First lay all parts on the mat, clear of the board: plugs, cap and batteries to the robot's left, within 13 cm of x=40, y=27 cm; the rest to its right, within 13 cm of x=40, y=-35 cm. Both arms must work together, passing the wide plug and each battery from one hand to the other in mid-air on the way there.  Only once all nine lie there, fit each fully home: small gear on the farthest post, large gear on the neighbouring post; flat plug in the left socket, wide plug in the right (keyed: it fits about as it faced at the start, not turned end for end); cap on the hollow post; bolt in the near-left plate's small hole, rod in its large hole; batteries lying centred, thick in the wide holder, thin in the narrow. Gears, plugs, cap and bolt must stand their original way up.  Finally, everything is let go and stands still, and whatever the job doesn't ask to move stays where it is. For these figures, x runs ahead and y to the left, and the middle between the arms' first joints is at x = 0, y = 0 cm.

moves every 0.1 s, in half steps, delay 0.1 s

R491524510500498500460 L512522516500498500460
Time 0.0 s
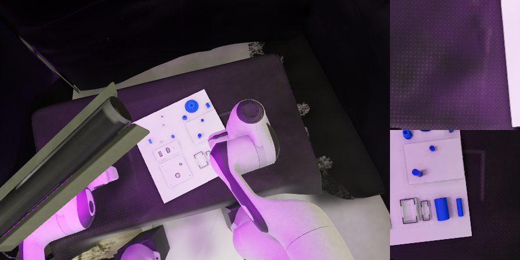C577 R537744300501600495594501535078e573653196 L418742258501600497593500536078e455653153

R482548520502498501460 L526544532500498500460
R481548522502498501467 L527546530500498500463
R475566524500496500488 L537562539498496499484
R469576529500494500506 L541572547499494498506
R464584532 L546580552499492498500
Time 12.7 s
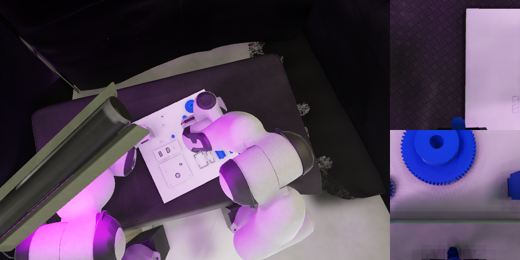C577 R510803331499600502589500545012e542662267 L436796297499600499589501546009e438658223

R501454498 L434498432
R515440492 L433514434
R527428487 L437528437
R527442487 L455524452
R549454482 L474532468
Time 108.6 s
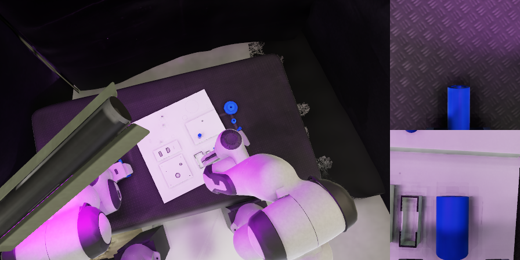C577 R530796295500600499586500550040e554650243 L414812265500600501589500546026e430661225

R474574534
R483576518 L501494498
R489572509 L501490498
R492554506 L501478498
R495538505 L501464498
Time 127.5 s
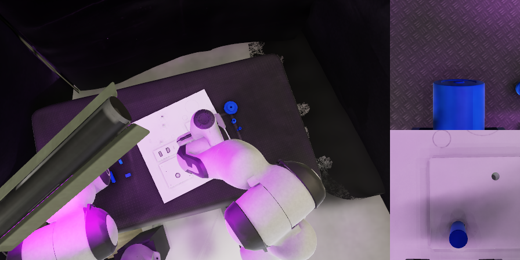C577 R508793310498600500589502545032e543653248 L404804282501600500589499545032e434660225

R510510494 L495534505
R507508498 L495532505
R504506499 L495528505
R501504502 L495526505
R501504502 L495524505
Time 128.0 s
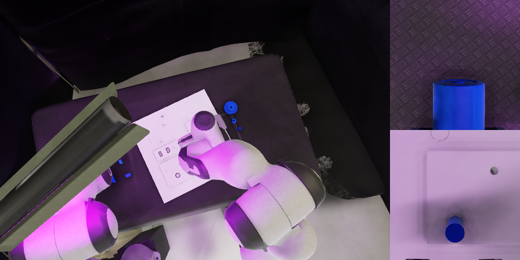C577 R509794309499600500589501546032e543653248 L404807282501600500589499545032e433662228

R501504502 L495522505
R501504502 L495520505
R499502504 L495520503
L495518503
L495518503
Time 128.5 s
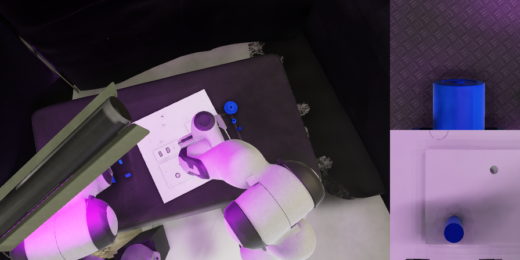C577 R509795309500600500589500546032e543653248 L404808282501600500589499545032e433663229

L493516502
L493514502
L493514502
L495514503
L495512503
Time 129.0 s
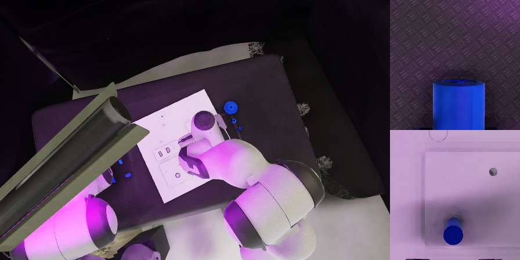C577 R509794310499600500589500546032e542653248 L403809282501600500589499546032e432663230

L497510503
L499506502
L500504500
L501504498
L501504498
R493514509 L501502498
R488528520 L501498498
R488546521 L500498500498500499514
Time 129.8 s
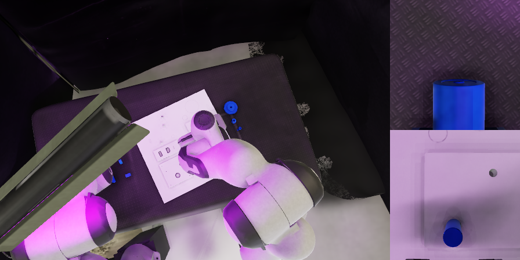C577 R508795310500600500589500546032e541654250 L403810283501600500589499546032e432664231

R489562518 L500498500498500499511
R494564513 L500498500498500499511
R497560510 L500496500
R498542508 L500490500
R498522508 L500484500
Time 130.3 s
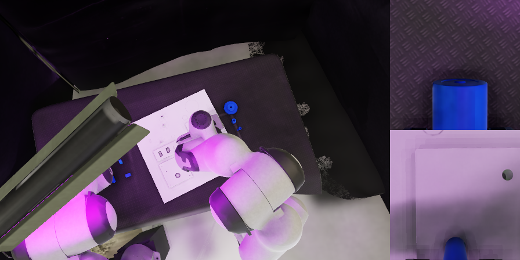C577 R507805312501600499589500545032e535659256 L403811283501600500589500546042e432664231

R498508508 L500468500
R498500508 L501452498
R498496506 L503428497
R501496504 L508406494
L538406490
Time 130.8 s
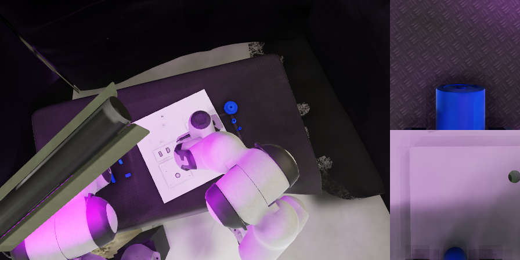C577 R507806313500600500589500545032e533660258 L402806284500600500589500546042e433662228

L565416483
L567438477
L570462472
L562478470
L558488471
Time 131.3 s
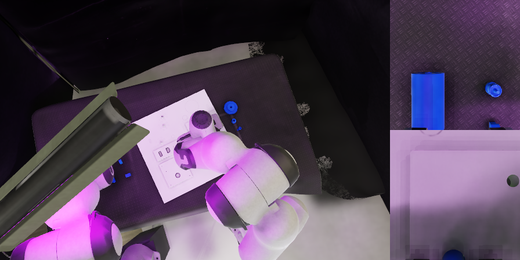C577 R507806313499600500589500546032e533660258 L412798285501600500589499546042e438657221

L551490475
L543488479499500502482
L536486481501500502482
L532484484504500501495
L530484483504498501509
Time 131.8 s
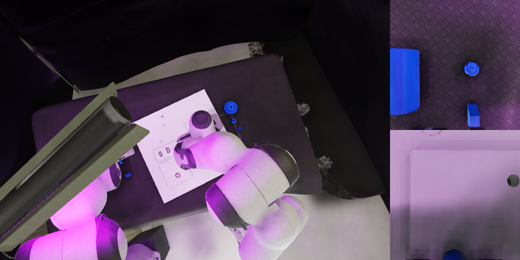C577 R507806313500600500589500546032e533660258 L419799283501600498589500546025e440656220

L529484485
L529484485
L527484485
L521484485
L516484486
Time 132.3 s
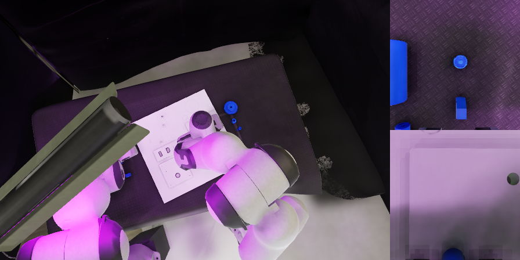C577 R507806313500600500589500546032e533660258 L422799283501600499589500546023e441656220

L512484487
L510482486
L510482486
L510482486
L510484488
L507488491
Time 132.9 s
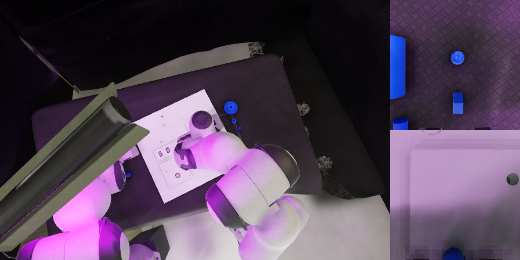C577 R507806313499600500589500546032e533660258 L423798282501600500588500547023e441656219

L502492494
hold
hold
L496504501
L495506503
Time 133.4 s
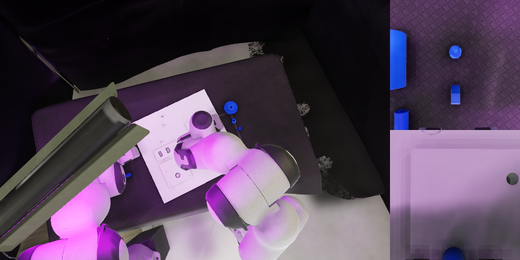C577 R507806313499600500589500546032e533660258 L424797281501600500588499547023e441654216

L495506503
L497506503
L497506503
L499506504
L499506504
L499504504
L499504504
L499502504
L499502504
hold
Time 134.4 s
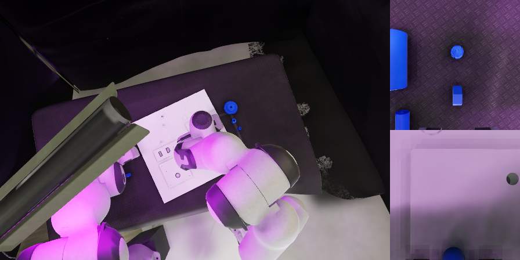C577 R507806313499600500589500546032e533660258 L424797281501600500588499547023e441655217

hold
hold
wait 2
R498502499500500500483 L495514509
R498502499500500500483 L490528520
L488548521
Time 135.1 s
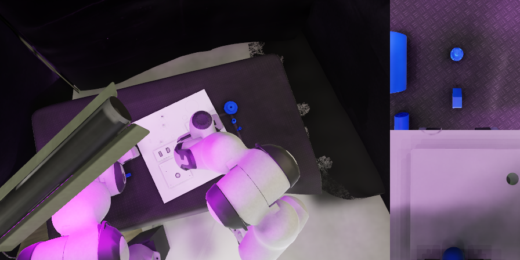C577 R507806313499600500589500546016e533660258 L423798282500600500588500547023e441656219

L490562520
R498502499500500500484 L494564515
R500502500500500500484 L497560510
R500502500500500500485 L500540506
L500522506
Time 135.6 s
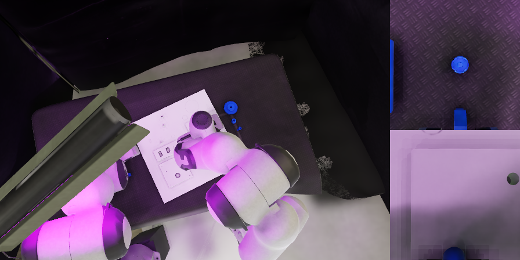C577 R507806313499600500589501546015e533660258 L422808284499600499588501547023e441661228

R500498500 L500508506
R500494500 L500500506
R500486500 L501496504
R500480500
R500470500
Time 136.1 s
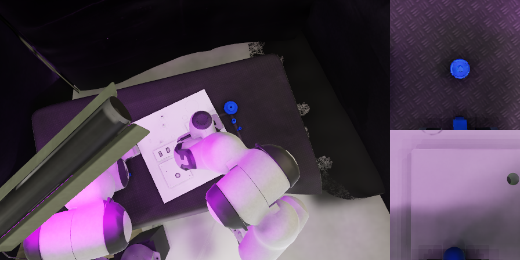C577 R507806313499600500589501546015e534659257 L422809285500600500588500547023e440662230

R500462500
R500446500
R500432500
R526428497
R554428494
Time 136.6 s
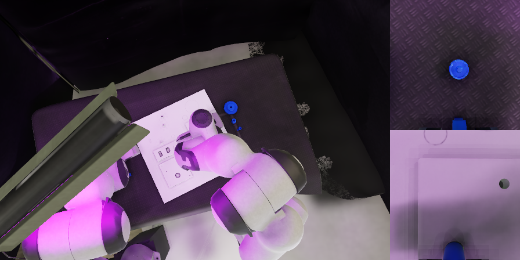C577 R507799314499600501589501546015e538657254 L422809285501600500589500547023e439662230

R584448488
R602464485
R602478483
R604486485
R603488487
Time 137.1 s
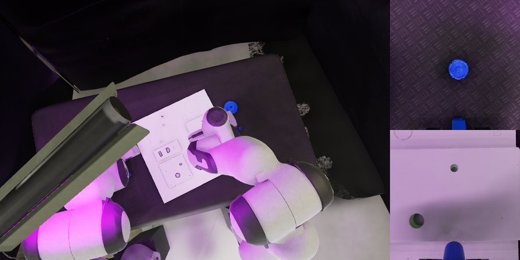C577 R522794313499600501590500544015e548652249 L422809285501600500589499547023e439662230

R605490490
R607492490
R606494492502494501490
R602496491502494501490
R598510492504494501490
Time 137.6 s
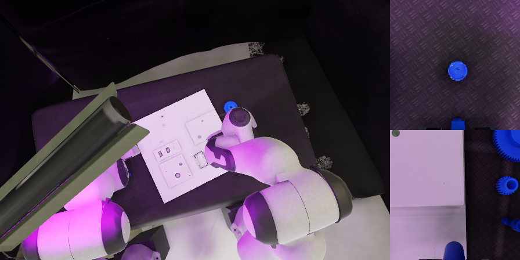C577 R541794312500600499590500544015e554651248 L422809285501600500589499547023e439662230

R589520494504494501490 L501500496
R574524494502494501490 L501500496
R552538498
R533546501
R520550503501496496490
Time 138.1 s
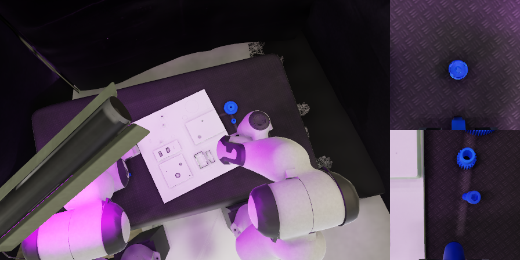C577 R553797310498600500590502544015e556651250 L422809285501600500589499547023e439662230

R511546505501494496490
R508540508501494496490
R509534513
R509530513
R509528513
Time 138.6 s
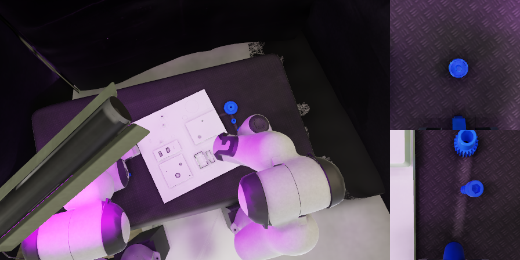C577 R554803309499600500589501545015e552654257 L422809285501600500589499547023e439662230

R507524512
R507522512
R505520512
R505518512
R505516512
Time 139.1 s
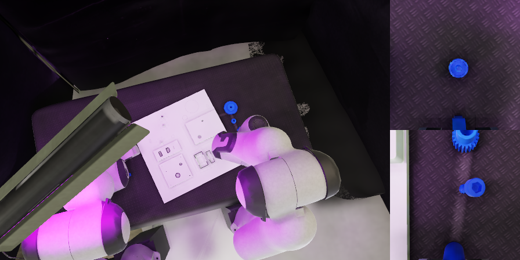C577 R554806309499600500589501545015e551656260 L422809285501600500589499547023e439662229

R505514512
R505512512
R505510512
R505508512
R505508512
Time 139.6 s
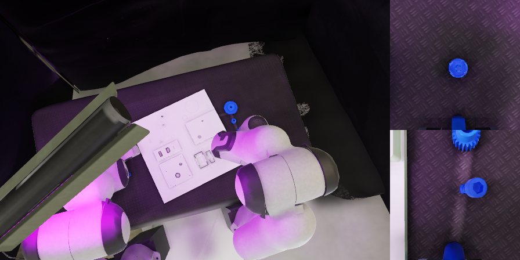C577 R554807310499600500589501545015e551657262 L422809285501600500589499546023e439662229

R506508510
R503506505
R501504502
R502504501
R501504498
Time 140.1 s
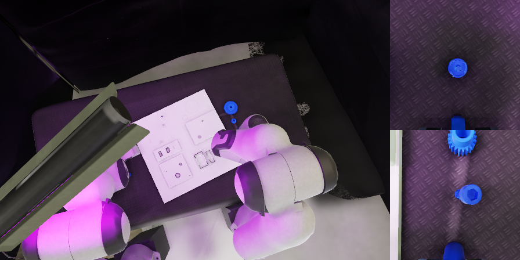C577 R555807311499600501589500546015e551657263 L422809285501600500589499546023e440662229

hold
R501502498
R500498500
R500498500498500499516
R500498500498500499516
R501498498498500499516
hold
R500496500
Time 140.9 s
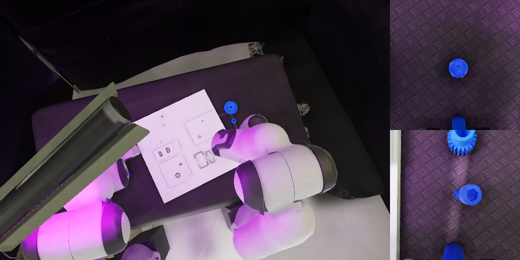C577 R555808311499600500589500546031e550657263 L422809285501600500589499546023e440662229

R498494499
R496494499
R497496497
R497496497
R497494497
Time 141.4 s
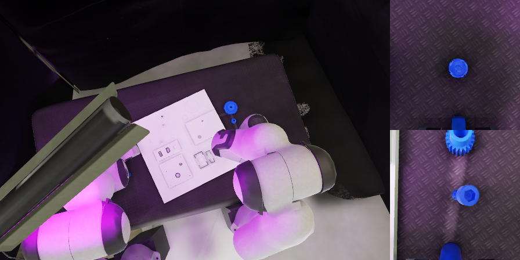C577 R555808311500600501588500547031e550657263 L422809285501600500589499546023e440662230

R497492497
R496490499
R496474499
R497460497
R497438497
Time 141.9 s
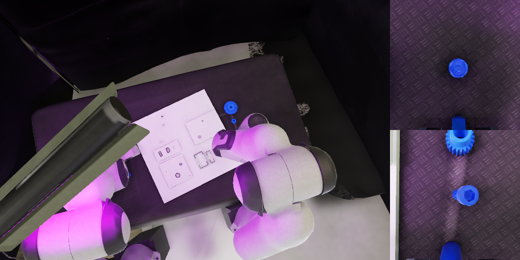C577 R555806312501600499588500547031e551656260 L422809285501600500589499546023e440662230

R495422495
R481430515
R470446533503504505500
R470468531503502505500
R474492541
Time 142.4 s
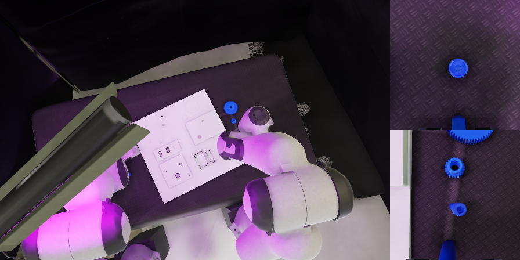C577 R553795316500600501589500546031e554652252 L422809285501600500589499546023e440662230

R478508542
R479516544
R480522542
R483526537
R487524532
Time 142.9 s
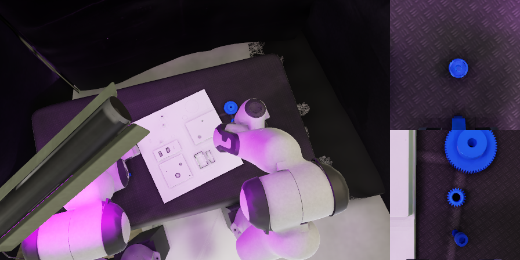C577 R549795323500600501589500545031e552653253 L422809285501600500588499547023e440662230

R490522528
R493520525
R495518526
R495518524
R494516521
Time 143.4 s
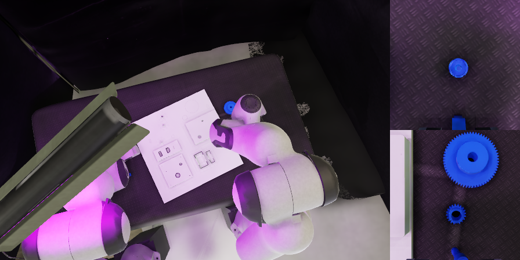C577 R548797327501600501589499545031e549655257 L422809285501600500588499547023e440662230

R496514515
R497514510
R498512506
R498510506
R501508504
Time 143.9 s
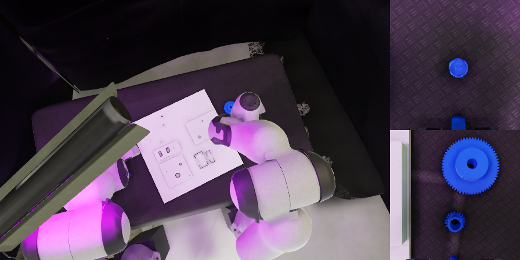C577 R547798328500600501589500546031e548656259 L422809285501600500588499547023e440662230

R501506504
R499504502
hold
hold
hold
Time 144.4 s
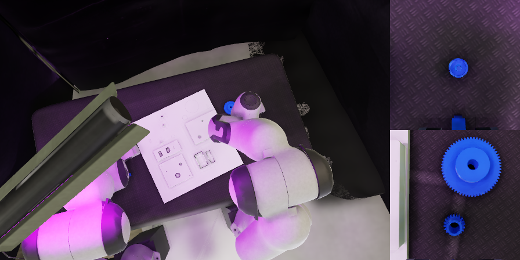C577 R547799328500600500589500546031e547657260 L422809285501600500588499547023e440662230

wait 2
R495512509
R491526518
R492528521
R497536520
R500538515
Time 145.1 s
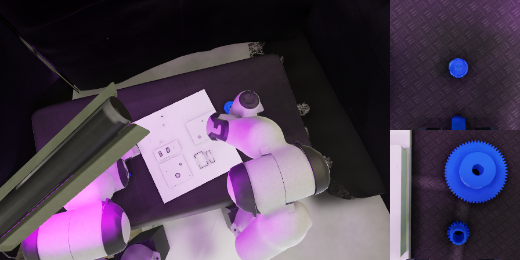C577 R545801330499600499589501546031e546658263 L422809285501600500588499547023e440662230

R503538513
R503534511
R503526511
R503522511
R502520509
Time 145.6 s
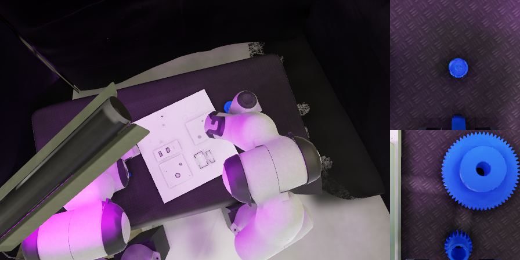C577 R545807331499600499589502546031e544662268 L422809285501600500588499547023e440662230

R502520509
R502522507
R504516507
R504510507
R504506507
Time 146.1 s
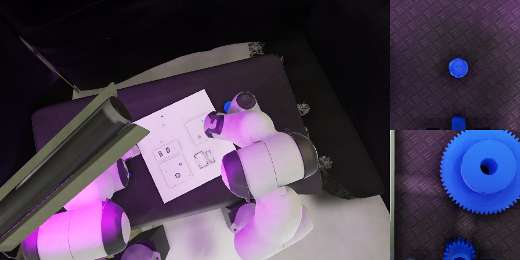C577 R545810331499600498589502546031e544664270 L422809285501600500588499547023e440662230

R504502509
R502500507
R502500507
R503502505
hold
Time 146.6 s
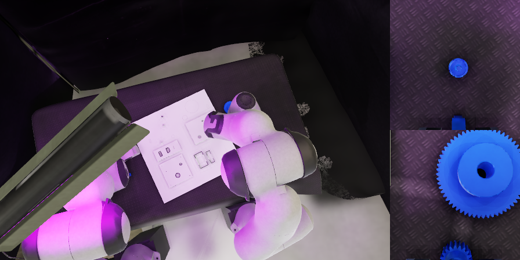C577 R545810332499600500589501546031e543664271 L422809285501600500588499547023e440662230

hold
hold
hold
hold
hold
L500502500500500500477
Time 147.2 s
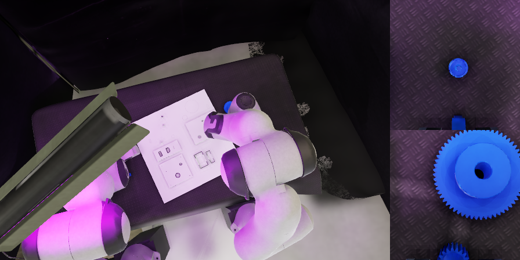C577 R546810332500600501589500546031e543664271 L422809285501600500588499547023e440662229

L500500500500500500477
L500502500500500500492
L500502500500500500492
L500500500500500500492
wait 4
L500482500
L500462500
L510434503
L522408504
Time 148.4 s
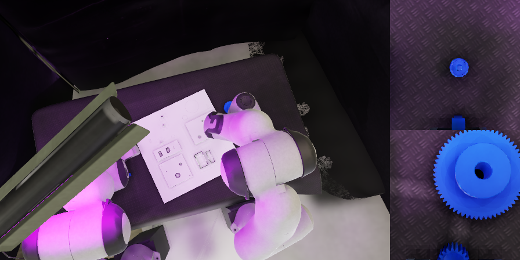C577 R546810332500600501589500546031e543664271 L422807285500600499588500547009e441661227

L550412506
L574424502
L586444497
L591464494
L592476497
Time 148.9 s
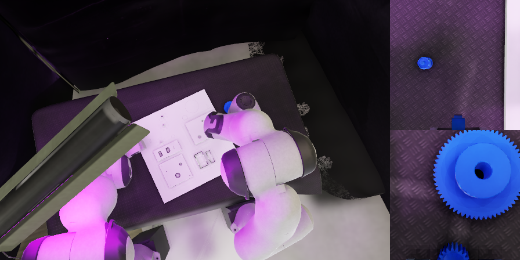C577 R546810332500600501589500546031e543664271 L434795288500600500588500547009e445655219

L592482499
L565486497
L566490500
L570492503
L577494505
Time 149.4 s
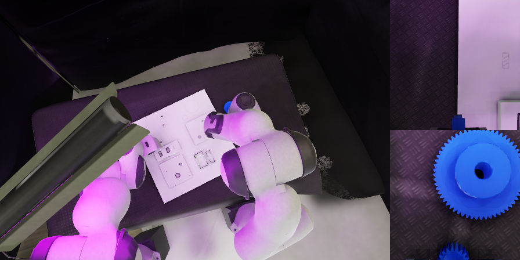C577 R546810332500600501589500546031e543664271 L448795289500600500588500547009e449655217

L559494506
L552502508
L540510507
L537516508
L535520510
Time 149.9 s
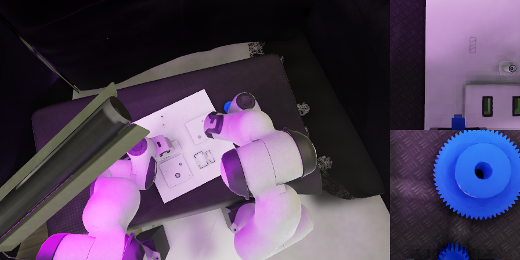C577 R546810332500600501589500546031e543664271 L458795289501600500588499547009e452655217

L528520510
L521520512
L518520511
L517520513
L518520511
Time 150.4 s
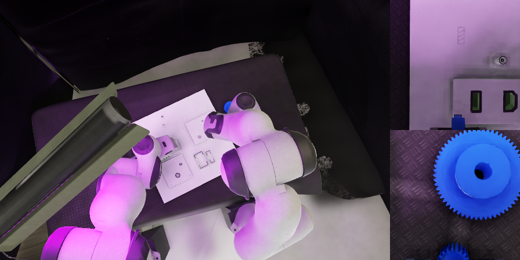C577 R546810332500600501589500546031e543664271 L462797289500600498588501547009e453656220

L520522512
L518520511
L513516512
L509510511
L507506512
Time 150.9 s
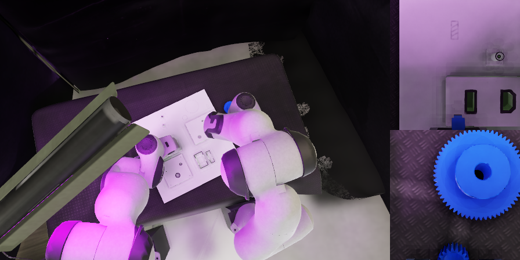C577 R546810332500600501589500546031e543664271 L464800289500600498589501546009e455658222

L507504510
L507504510
L506504508
L503504505
L501504502
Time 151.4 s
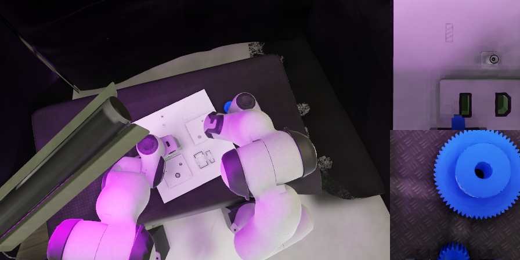C577 R546810332500600501589500546031e543664271 L465800290500600500589500546009e455658223

hold
hold
hold
hold
hold
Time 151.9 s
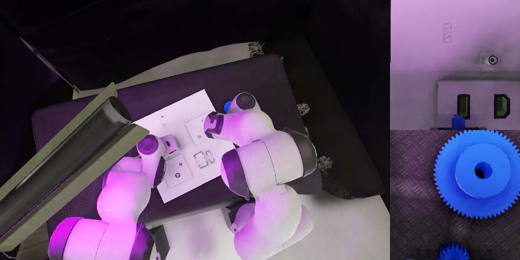C577 R546810332500600501589500546031e543664271 L465801290500600500588500547009e455659223

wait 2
L502502509
L501508517
L501508517
L500514515
L499520510
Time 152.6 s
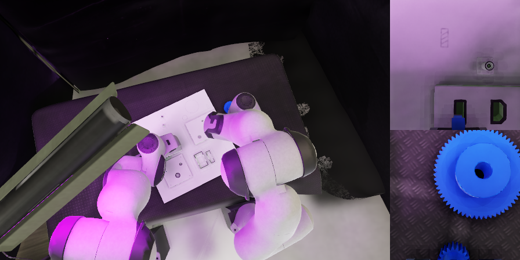C577 R546810332500600501589500546031e543664271 L465801292501600501588499547009e455659224

L500516506
L499516504
L499514504
L499510504
L499506504
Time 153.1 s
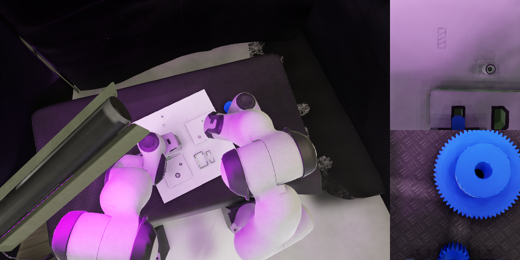C577 R546810332500600501589500546031e543664271 L465804293501600500588500548009e456661227

L499504502
hold
L498504501
L498504501
L498504501
